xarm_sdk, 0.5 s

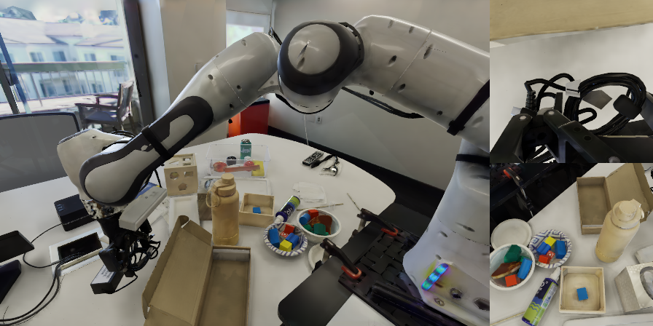R 511 457 122, -21 -13 -97, -62 79 2, 76. Camera 22 541 631, 67 -59 -46, -65 -76 2
arm.set_servo_cartesian([510.7, 457.1, 122.3, 178.6, -14.3, -141.6])
arm.set_gripper_position(739)

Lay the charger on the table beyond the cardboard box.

arm.set_servo_cartesian([525.3, 461.0, 44.1, 179.8, -13.3, -141.6])
arm.set_gripper_position(354)
